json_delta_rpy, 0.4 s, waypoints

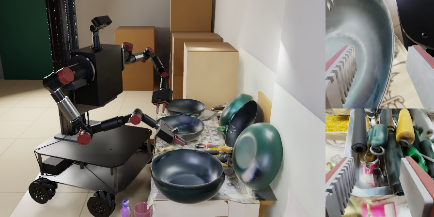R 539 -83 130, 78 26 -57, 33 -95 0, 34. L 268 314 136, 14 -71 -69, -95 9 -29, 38. Camera 978 -1620 909, -32 88 -34, 94 34 0

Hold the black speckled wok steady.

{"right": {"position": {"x": 71.3, "y": 60.3, "z": -15.4}, "rotation": {"roll": 0.5, "pitch": -0.9, "yaw": 4.7}, "grip": 0.47}, "left": {"position": {"x": -12.6, "y": -12.3, "z": -9.7}, "rotation": {"roll": 3.6, "pitch": 0.4, "yaw": -10.9}, "grip": 0.53}}
